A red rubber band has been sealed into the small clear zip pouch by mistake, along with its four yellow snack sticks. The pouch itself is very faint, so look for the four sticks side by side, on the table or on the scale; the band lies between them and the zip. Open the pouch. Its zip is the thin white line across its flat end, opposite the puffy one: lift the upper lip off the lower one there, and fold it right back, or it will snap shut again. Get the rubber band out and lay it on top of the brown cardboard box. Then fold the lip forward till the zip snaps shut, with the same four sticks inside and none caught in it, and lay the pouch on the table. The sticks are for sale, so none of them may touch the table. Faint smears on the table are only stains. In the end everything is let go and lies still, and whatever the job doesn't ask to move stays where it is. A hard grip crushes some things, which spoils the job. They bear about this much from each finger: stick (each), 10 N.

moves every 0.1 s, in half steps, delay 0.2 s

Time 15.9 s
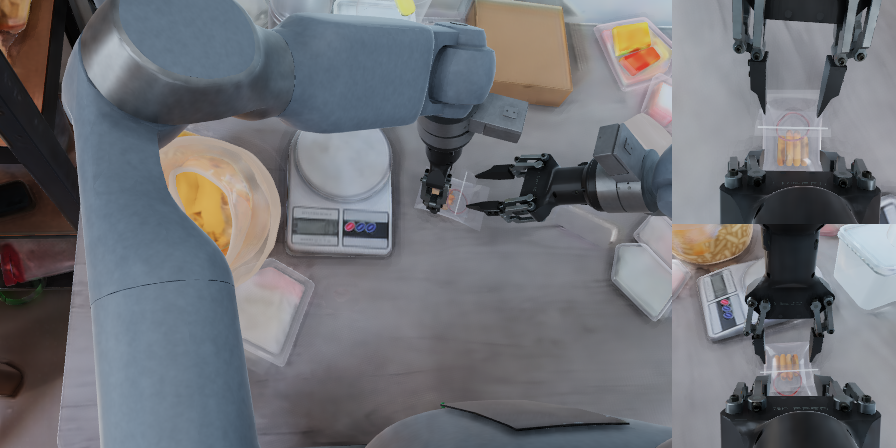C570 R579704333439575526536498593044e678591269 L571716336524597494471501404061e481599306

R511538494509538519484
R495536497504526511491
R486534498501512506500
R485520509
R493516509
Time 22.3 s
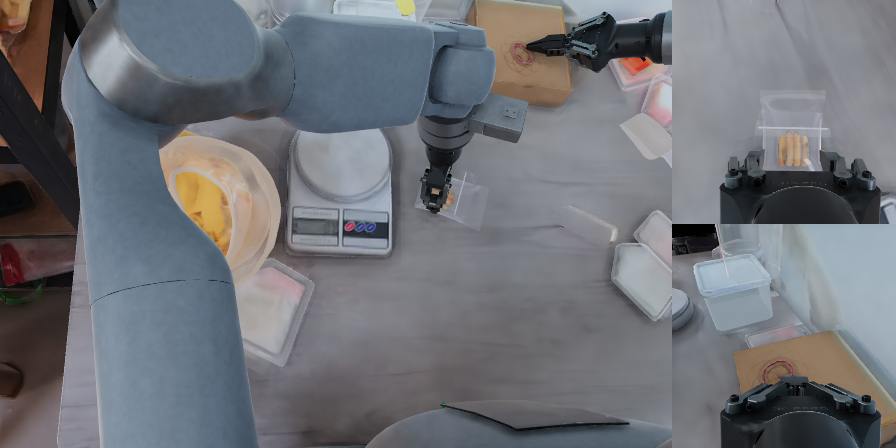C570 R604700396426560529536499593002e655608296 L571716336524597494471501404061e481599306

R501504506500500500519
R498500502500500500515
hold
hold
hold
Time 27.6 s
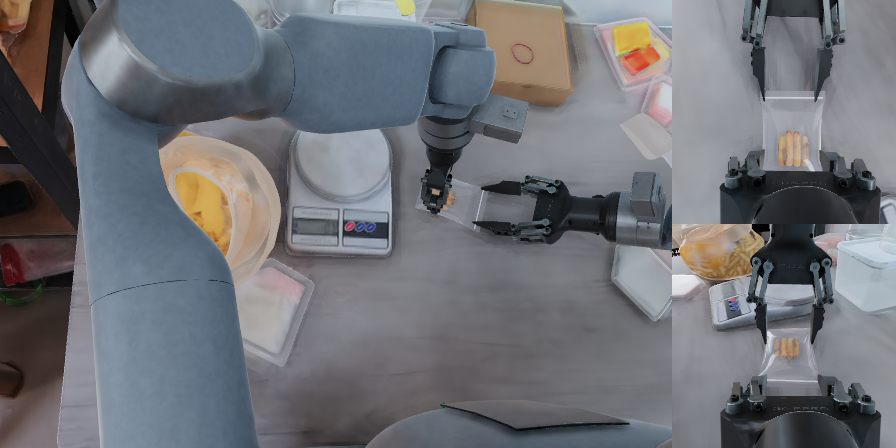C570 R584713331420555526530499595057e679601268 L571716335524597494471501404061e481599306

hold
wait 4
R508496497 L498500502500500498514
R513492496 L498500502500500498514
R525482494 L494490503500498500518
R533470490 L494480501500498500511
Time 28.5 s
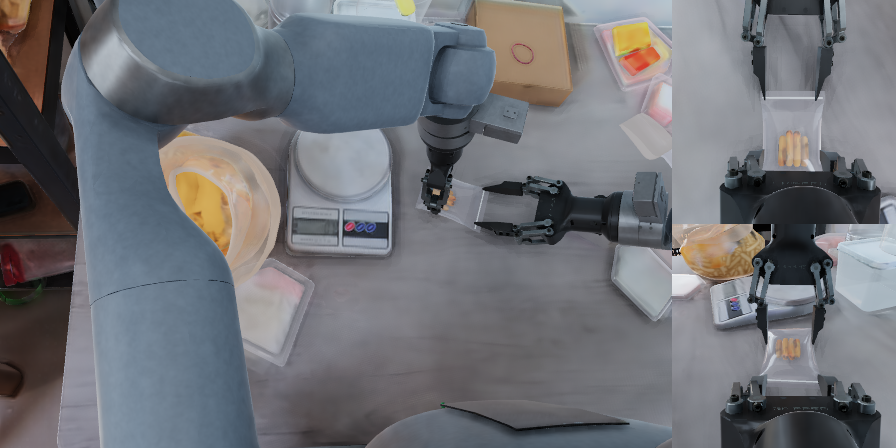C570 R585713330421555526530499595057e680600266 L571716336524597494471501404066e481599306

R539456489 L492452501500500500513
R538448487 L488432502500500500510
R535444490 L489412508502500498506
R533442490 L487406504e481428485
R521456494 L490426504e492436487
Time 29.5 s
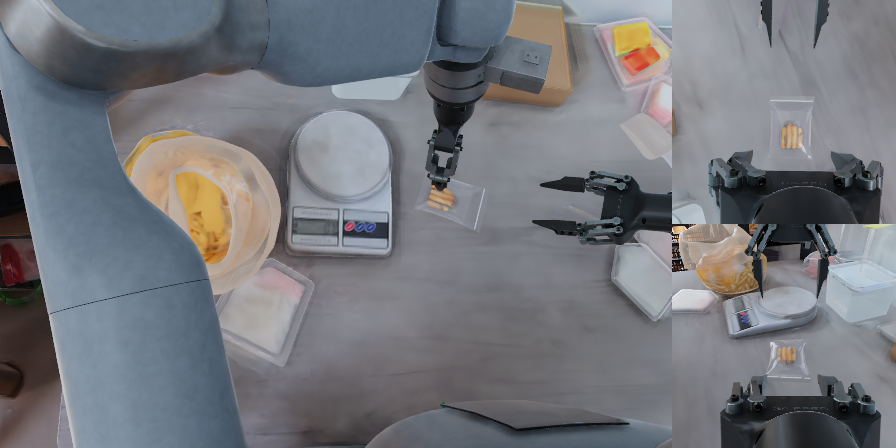C570 R599696326421555526530499595057e688597243 L566691337524597495472502404088e475582303

hold
hold
hold
hold
hold
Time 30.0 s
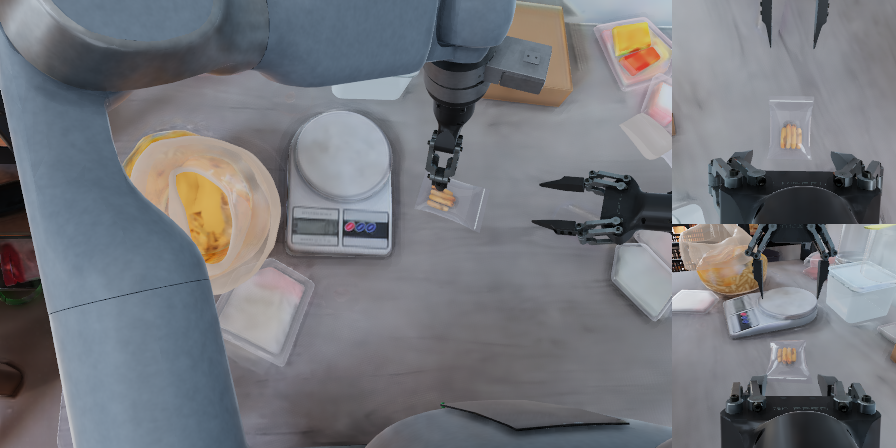C570 R599695326421555526530499595057e688597243 L567691337524597495472502404088e475582303

hold
hold
hold
hold
hold
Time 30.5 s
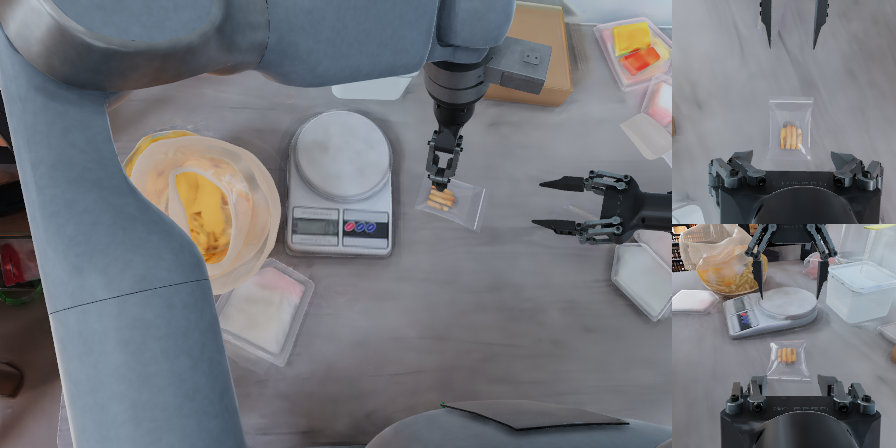C570 R599695326421555526530499595057e688597243 L567691337525597494472502404088e475582303

hold
hold
hold
hold
hold
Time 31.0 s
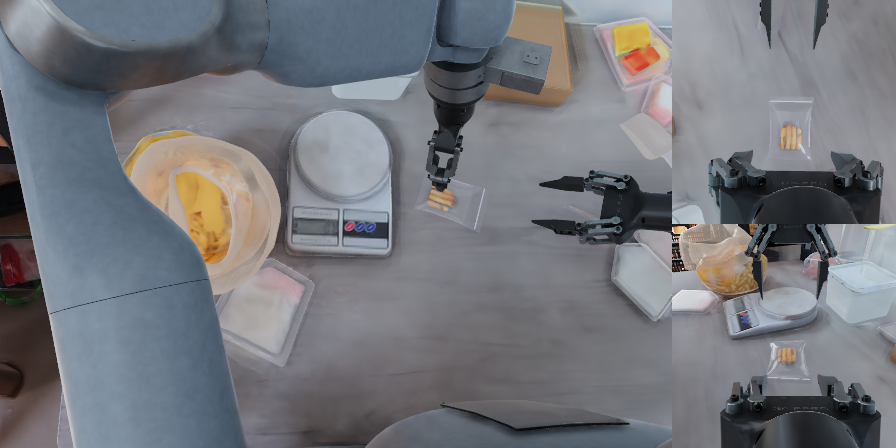C570 R599695326421555526530499595057e688597243 L567691337525597494472502404088e475582303

done
